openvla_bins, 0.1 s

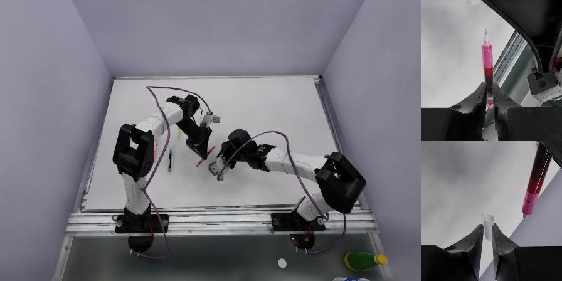R 57 26 974, -57 1 82, -58 -71 -40, 13. L -24 59 922, 62 65 44, 53 7 -84, 9. Camera 951, 0 -49 -87

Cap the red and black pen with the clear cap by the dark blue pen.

128 127 127 129 128 129 0 128 128 128 128 128 128 0
